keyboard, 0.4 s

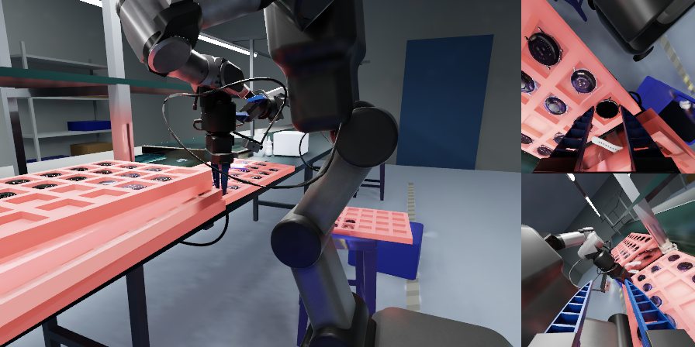R -56 7 1055, -38 0 -93, -69 67 28, 59. L -110 213 825, -1 100 3, 41 3 -91, 49. Camera 245, 0 21 98, 100 0 0

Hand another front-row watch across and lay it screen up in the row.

L> d27 r13 w44 k1 e5 x1
